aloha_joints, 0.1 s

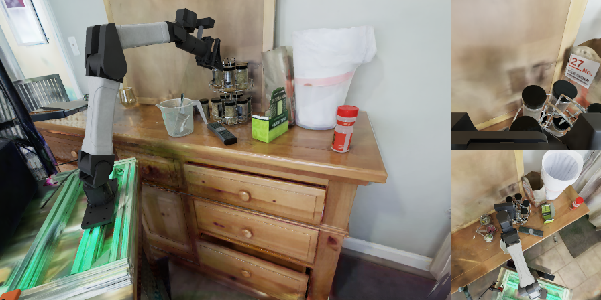R joints 38 115 117 -28 12 6, 470 328 218, 83 38 -42, 42 -91 0, 50. Camera 207 -587 340, 25 85 -47, 95 -32 -7
[0.666, 2.011, 2.046, -0.480, 0.217, 0.097, 0.68]

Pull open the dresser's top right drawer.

[0.672, 1.862, 1.887, -0.480, 0.218, 0.181, 0.67]
